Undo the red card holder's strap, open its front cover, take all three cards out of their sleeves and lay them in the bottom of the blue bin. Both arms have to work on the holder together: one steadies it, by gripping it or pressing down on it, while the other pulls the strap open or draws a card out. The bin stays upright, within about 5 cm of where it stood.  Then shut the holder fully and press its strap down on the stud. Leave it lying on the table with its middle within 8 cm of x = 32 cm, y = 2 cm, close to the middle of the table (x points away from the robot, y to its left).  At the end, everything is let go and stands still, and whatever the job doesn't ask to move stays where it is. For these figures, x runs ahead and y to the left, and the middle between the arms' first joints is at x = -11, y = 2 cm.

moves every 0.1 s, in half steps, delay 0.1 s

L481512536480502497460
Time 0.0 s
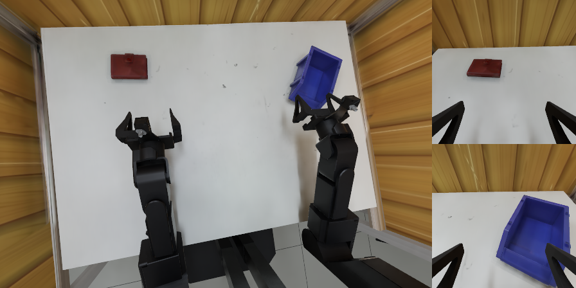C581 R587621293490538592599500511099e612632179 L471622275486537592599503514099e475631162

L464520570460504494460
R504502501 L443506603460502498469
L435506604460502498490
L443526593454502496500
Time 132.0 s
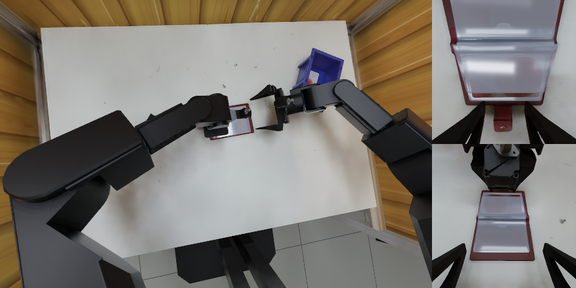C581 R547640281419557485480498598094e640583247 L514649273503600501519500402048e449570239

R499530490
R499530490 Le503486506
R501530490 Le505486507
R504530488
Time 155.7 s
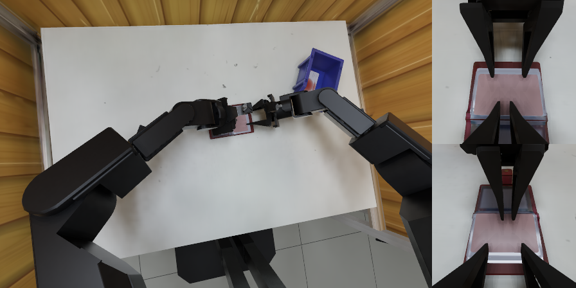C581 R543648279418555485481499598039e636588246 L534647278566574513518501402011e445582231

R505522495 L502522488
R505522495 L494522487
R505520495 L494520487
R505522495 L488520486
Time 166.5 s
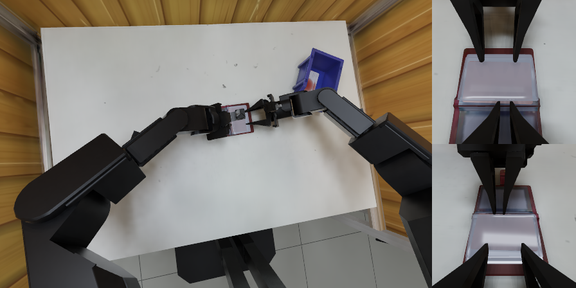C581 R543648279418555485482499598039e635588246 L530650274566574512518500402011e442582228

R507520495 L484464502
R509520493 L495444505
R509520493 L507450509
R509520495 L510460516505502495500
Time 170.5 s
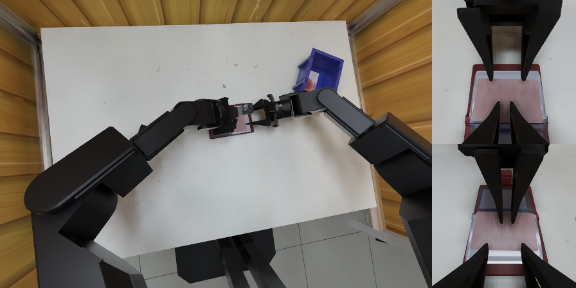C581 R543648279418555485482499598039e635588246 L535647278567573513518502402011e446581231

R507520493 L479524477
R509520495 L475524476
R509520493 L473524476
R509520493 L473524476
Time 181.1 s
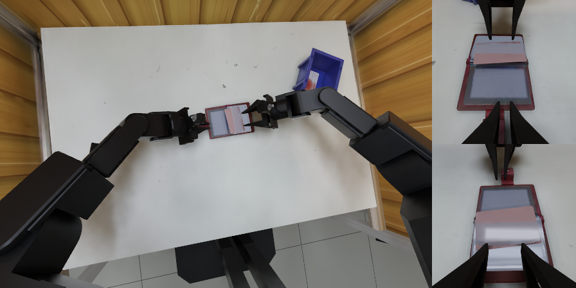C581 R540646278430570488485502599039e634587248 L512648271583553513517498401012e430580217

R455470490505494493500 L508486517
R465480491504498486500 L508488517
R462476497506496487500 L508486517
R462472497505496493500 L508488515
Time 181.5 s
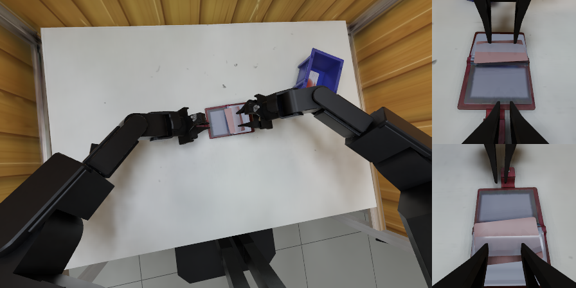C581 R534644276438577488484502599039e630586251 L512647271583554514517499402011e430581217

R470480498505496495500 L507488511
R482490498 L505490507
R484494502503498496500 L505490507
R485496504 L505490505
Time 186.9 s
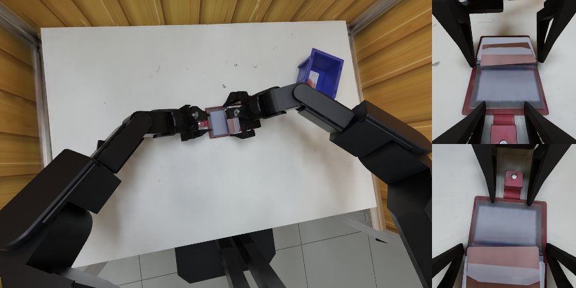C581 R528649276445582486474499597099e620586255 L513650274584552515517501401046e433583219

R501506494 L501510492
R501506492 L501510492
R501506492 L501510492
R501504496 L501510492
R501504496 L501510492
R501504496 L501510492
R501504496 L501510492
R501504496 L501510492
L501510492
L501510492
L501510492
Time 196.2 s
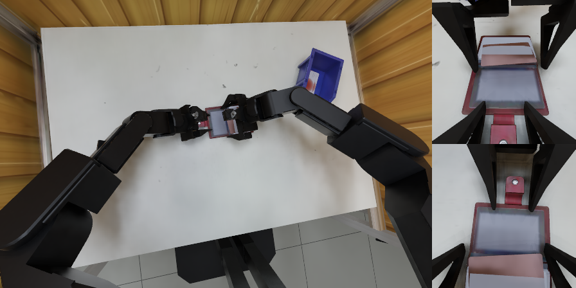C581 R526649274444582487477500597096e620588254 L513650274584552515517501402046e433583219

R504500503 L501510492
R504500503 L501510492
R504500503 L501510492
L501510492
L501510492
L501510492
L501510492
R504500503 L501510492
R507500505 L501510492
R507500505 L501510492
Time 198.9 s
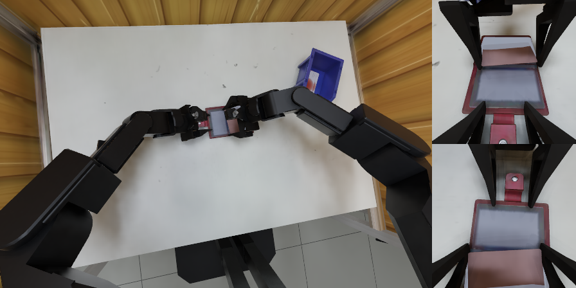C581 R527649275444582487478500598084e621588254 L513650274584552515517501401046e433583219

L501510492
L501510492
L501510492
L501510492
L501510492
L501510492
R496498499 L501510492
R492494499 L501510492
R490494499 L501510492
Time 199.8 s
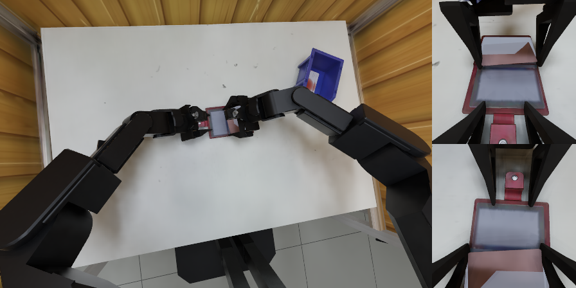C581 R527649275444582487478500598084e621588254 L513650274584552515517501401046e433583219

R486494498 L501510492
R482494498502502502500 L501510492
R476492497 L501510492
R477494493 L499510492
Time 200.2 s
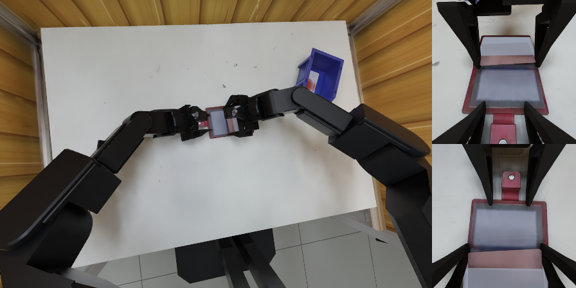C581 R527649276445582489480500598084e620588254 L513650274584552515517501401046e433583219

R475492494500500502500 L499510492
R478494495 L499510492
R484494496 L499510492
R488494496 L499510492
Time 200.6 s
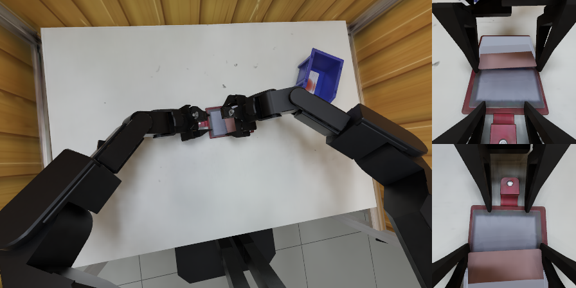C581 R525649275445582489481500598084e619588254 L513650274584552515517501402046e433583219

R488494496 L499510492
R488496496 L499510492
R488496496 L501510492
R490496497 L499510492
R494496497 L501510492
L499510492
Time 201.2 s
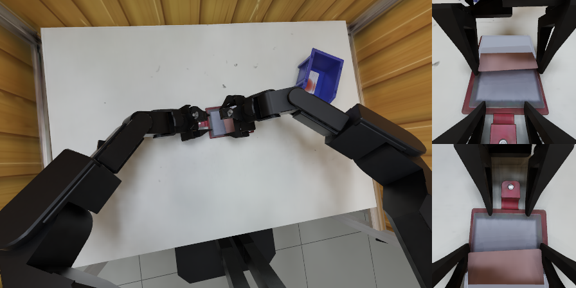C581 R524649275444582489481500598084e618589254 L513650274584552515517501402046e433583219

L499510492
L499510492
L499510492
L499510492
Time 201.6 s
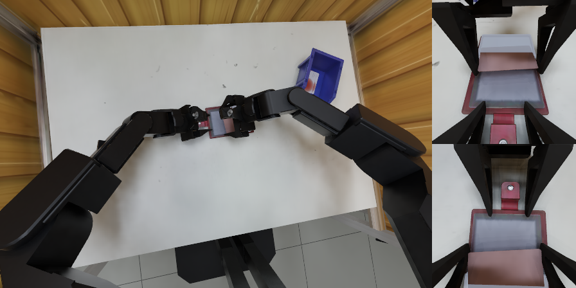C581 R523649275444582489481500598084e618589254 L513650274584552515517501402046e433583219

L501510492
L501510492
L501510492
L499510492
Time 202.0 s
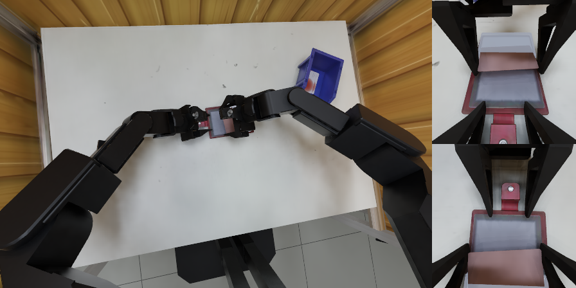C581 R523648275444582489480500598084e618589254 L513650274584552515517501402046e433583219

L499510492
L499510492
R500500502500500500514 L499510492
R500500502500500500513 L499510492
R502502500500500500509 L499510492
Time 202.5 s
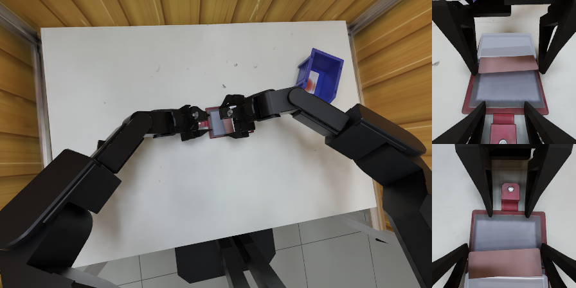C581 R523648275444582489480500598095e618589254 L513650274584552515517501402046e433583219

L499510492
L499510492
L501510492
R508504503 L499510492
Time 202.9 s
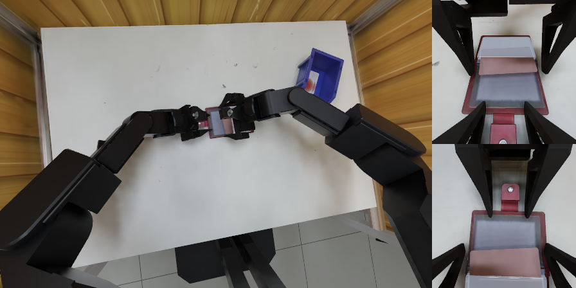C581 R523648275444582489480500598096e618589254 L513650274584552515517501402046e433583219

R514506504500498500500 L499510492
R518508504500496498500 L499510492
R521510507 L499510492
R525514510501498496500 L499510492
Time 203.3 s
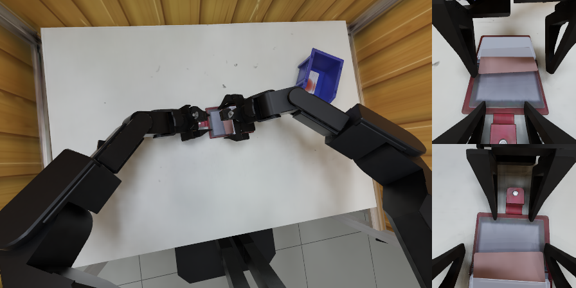C581 R523648274442580486478501597096e618589254 L513650274584552515517501402046e433583219

R527512512 L499510492
R528512516503500494500 L499510492
R524510515503502494500 L499510492
R522508515503502494500 L499510492
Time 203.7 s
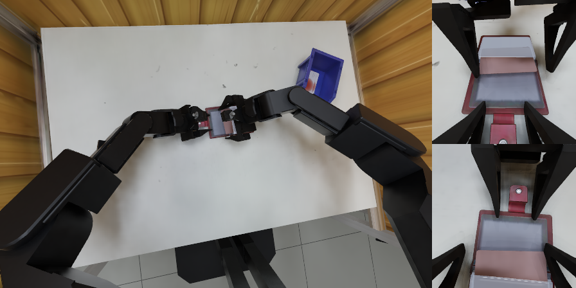C581 R524648273442580484475501597096e619588254 L513650274584552515517501402046e433583219

R520508513 L499510492
R520508515503502494500 L499510492
R520508513 L499510492
R516506512 L499510492
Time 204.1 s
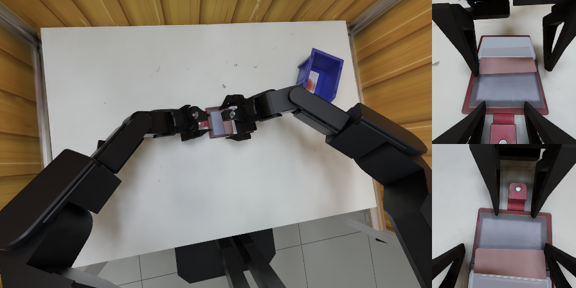C581 R524649274443581485476501597096e619588254 L513650274584552515517501402046e433583219

R509504505 L499510492
R504502501 L499510492
L499510492
L499510492
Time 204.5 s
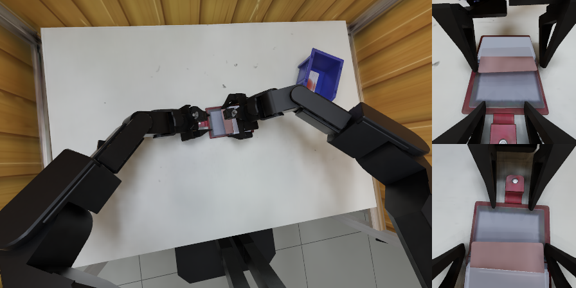C581 R526650275444582486476501597096e619588254 L513650274584552515517501402046e433583219

L499510492
L499510492
L499510492
R501502504500502500500 L499510492
R501506506 L499510492
R501504504 L499510492
R499502504 L499510492
L499510492
L499510492
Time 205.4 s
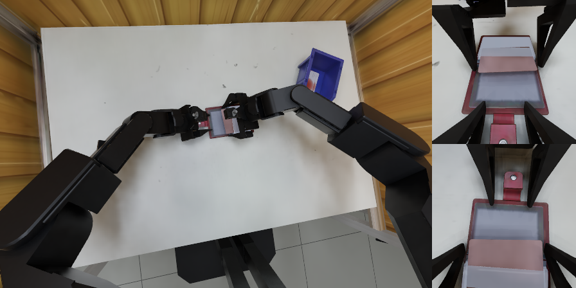C581 R527650276444582487477500597096e620588254 L513650274584552515517501402046e433583219

L499510492
L499510492
L501510492
L499510492
L499510492
L501510492
L499510492
L499510492
R498500498500502502494 L499510492
R500500500500502502494 L499510492
R499500496500500502487 L499510492
R498502498500502500487 L499510492
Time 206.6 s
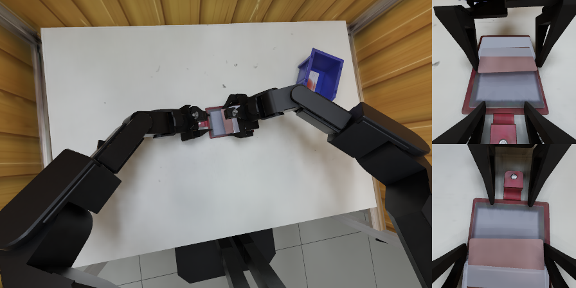C581 R527650275444582486476501597087e620588254 L513650274584552515517501402046e433583219

R500502500500502500487 L499510492
R500502500500502500488 L499510492
R500502502500502500494 L499510492
R500504502500502500494 L499510492
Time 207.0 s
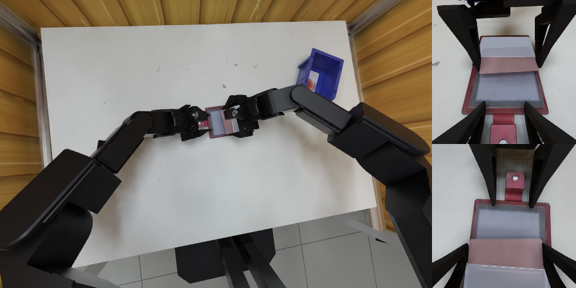C581 R527650275444582486476500597086e620588254 L513650274584552515517501402046e433583219

R500502502500502500494 L499510492
L499510492
L499510492
L499510492
L501510492
L499510492
L499510492
L499510492
R500502502500502500514 L499510492
R500502502500502500508 L499510492
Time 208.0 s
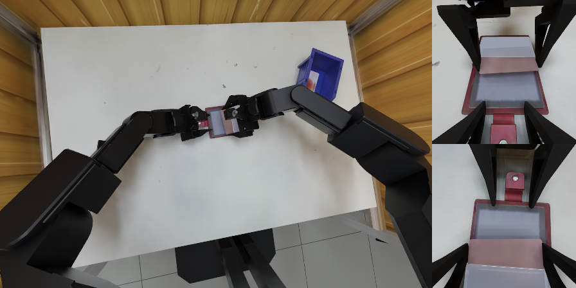C581 R527650275444582486476500597088e620588254 L513650274584552515517501402046e433583219

L499510492
L501510492
L499510492
L499510492
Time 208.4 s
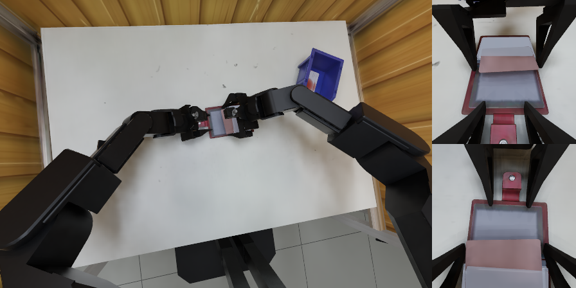C581 R526650276444582487477500597094e620588254 L513650274584552515517501402046e433583219

L499510492
R496498499 L499510492
R492498499500502500500 L499510492
R490496499 L499510492
R488496498500504502500 L499510492
R486494496 L499510492
R488494496 L499510492
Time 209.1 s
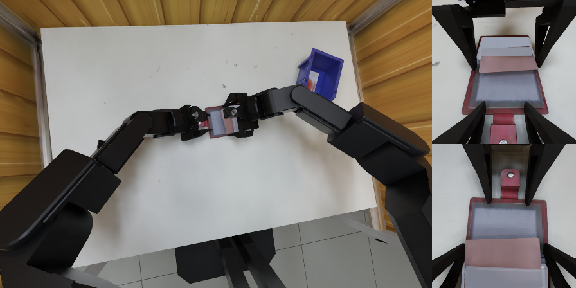C581 R527650276445583488479500598094e620588254 L513650274584552515517501402046e433583219

R490496497 L499510492
R490496497 L499510492
R492496497 L499510492
R492496497 L499510492
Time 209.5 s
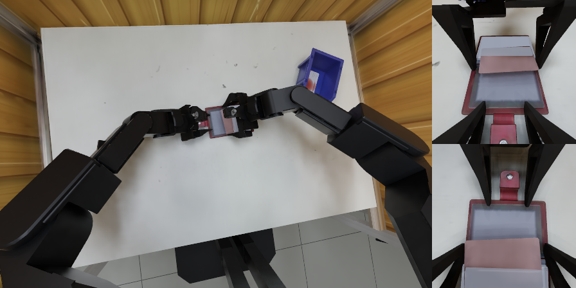C581 R526650276444582488479500598094e620588254 L513650274584552515517501402046e433583219

R492496497 L499510492
R494498499 L499510492
R494498499 L499510492
R496498499 L499510492
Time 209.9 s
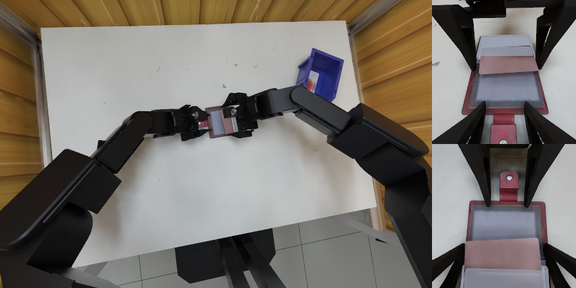C581 R526650276444582489480500598094e620588254 L513650274584552515517501402046e433583219

L499510492
R505504497 L499510492
R505504497 L499510492
R504504499 L499510492
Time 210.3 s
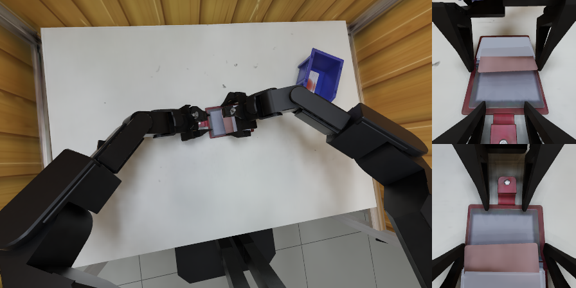C581 R525649277443582489480500598094e619588254 L513650274584552515517501402046e433583219

R504502501 L499510492
R503500496500496498500 L499510492
R501496494 L499510492
R501498496 L499510492
R499498496 L499510492
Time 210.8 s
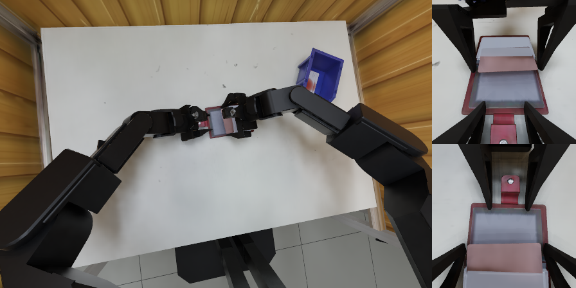C581 R525650276444582488479500598094e619588254 L513650274584552515517501402046e433583219

L499510492
L499510492
L499510492
L499510492
L499510492
L499510492
L499510492
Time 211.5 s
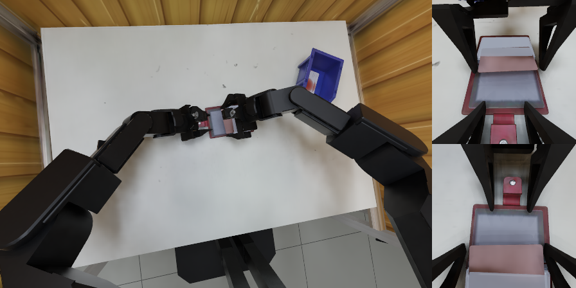C581 R525649275444582487478500598094e619588254 L513650274584552515517501402046e433583219

L499510492
R500500502500498500494 L499510494
R502500502500498500494 L499510492
R501500504500500500487 L499510494
R499500504500500500487 L499510492
R499500504500500500490 L499510494
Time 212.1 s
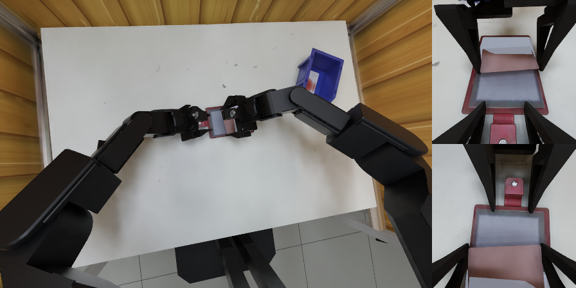C581 R525649275444582487478500597085e619588254 L514650274584552515517501402046e433583219

R500500502500500500494 L499508494
R500500502500500500494 L499510494
R500500502500500500494 L499510494
L499510494
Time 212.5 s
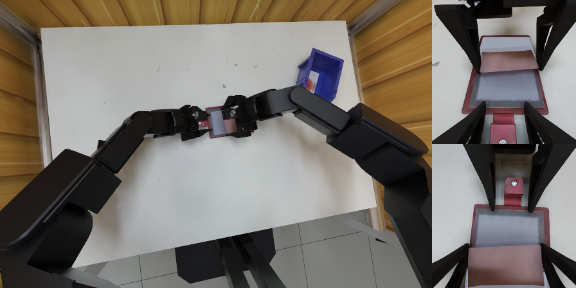C581 R525649275444582487478501597084e619588254 L514650274584552515517501402046e433583219

L499510494
L499510494
L499510494
L499510494
L499510494
L499510494
R492498499 L499510494
R486496498 L499510494
R478494495 L499510494
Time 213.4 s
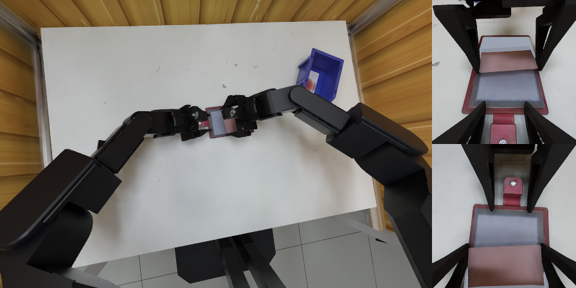C581 R524649275444582487477500597084e618588254 L514650274584552515517501402046e433583219

R477494495 L499510494
R478496497 L499510494
R482498498 L499510494
R486498498 L499510494
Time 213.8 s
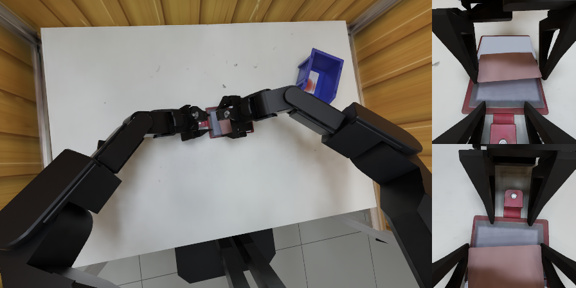C581 R521649274444582486477500597085e616589255 L514650274584552515517501402046e433583219

R486498498 L499510494
R484498498 L499510494
R484498498 L499510494
R490498499 L499510494
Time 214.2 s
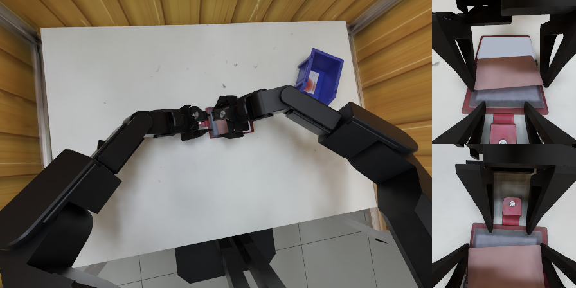C581 R517648274444582486477500597085e614589255 L514650274584552515517501402046e433583219

L499510494
L499510494
L499510494
L499510494
L499510494
L499510494
L499510494
R500492500 L499510494
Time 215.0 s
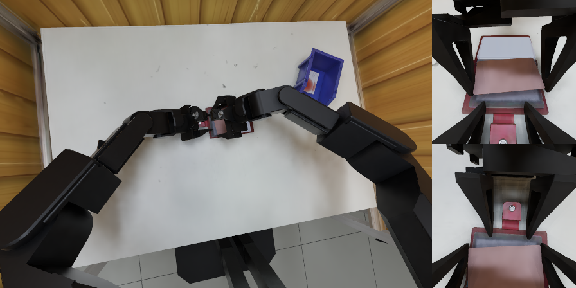C581 R517648274444582486477501597085e613589255 L514650274584552515517501402046e433583219

R500486500 L499510494
R502476500 L499510494
R504470501 L499510494
R510462501 L499510494
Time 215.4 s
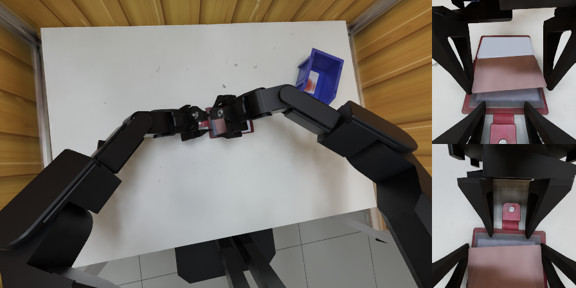C581 R517646273445582486477502597085e613588256 L514650274584552515517501402046e433583219

R521460507 L499510494
R537458513 L499510494
R544456516504504499490 L499510494
R556460520505508497490 L499510494
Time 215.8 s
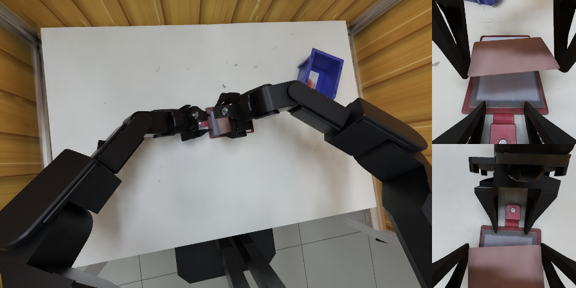C581 R521638274445583486478502597084e618585256 L514650274584552515517501402046e433583219

R564462519505510495490 L499510494
R573468524505514491490 L499510494
R575470525507514491490 L499510494
R573468524507514491490 L499510494
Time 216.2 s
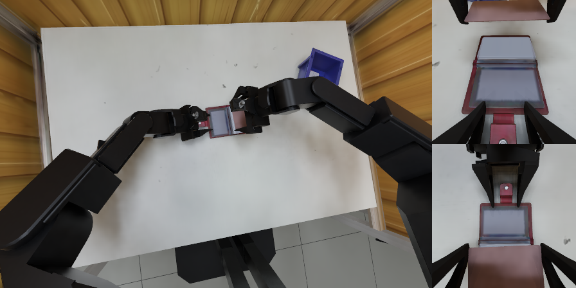C581 R533633278450586493486500599084e627581255 L514650274584552515517501402046e433583219

R574468522505514491490 L499510494
R573468524505514491490e556484477 L499510494
R575468525508516489490e554486477 L499510494
R572470522505516491490 L497488495
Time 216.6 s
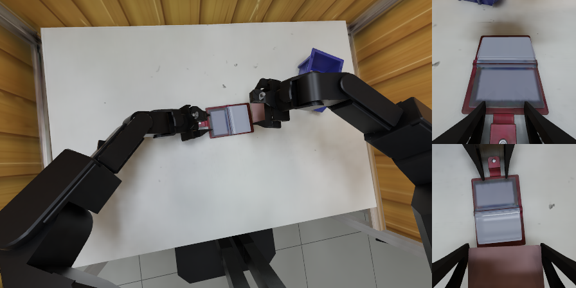C581 R546628284457590501497497600084e637576252 L514650274584552515517501402046e433583219

R574476518503514490490 L492466497
R575478527505514491490 L480454497498502512500
R576476533507514491490 L469444504499502520500
R576480535505514491490 L462446513502502527500
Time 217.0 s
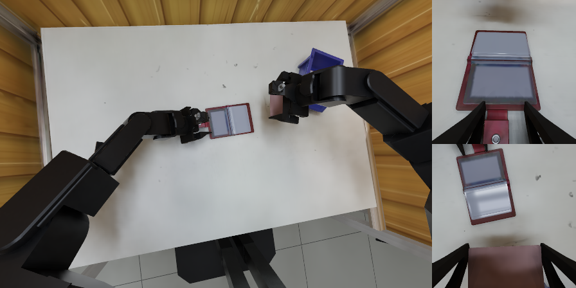C581 R559625287464593506505496600084e644573249 L511650271578561512517496402047e431580218

R574486537505512493490 L465446517504504529500
R573490542505512493490 L478470511503504523500
R580496548505514493490 L486488510504502513500
R582498550505514493490 L493490509
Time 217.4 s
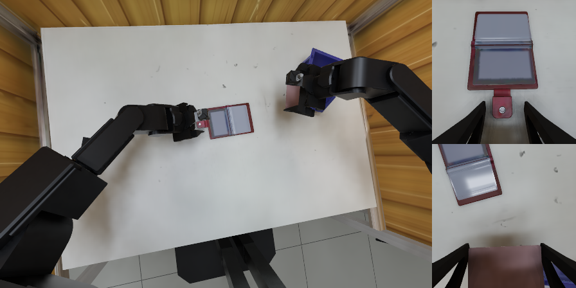C581 R569624292468594509510494599084e649569247 L506647272567573509516498401047e429575219

R584498550505514491490 L496482512
R584498552505514491490 L496480514
R582498552505512491490 L496480514
R584498550503514490490 L496480514
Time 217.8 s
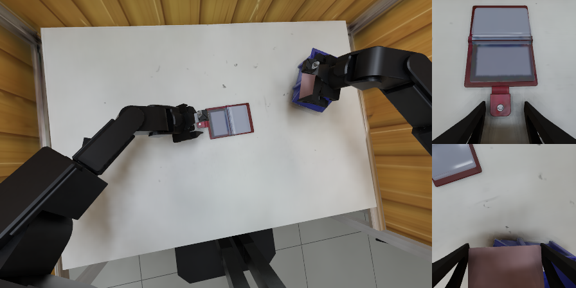C581 R582624301474596513516491598084e652565246 L505648271566574509516498401047e429575219

R584498548503514490490 L496480514
R586498548505514491490 L498480514
R586500546505514491490 L499482510
R575514539503512492490e505504495 L497490506
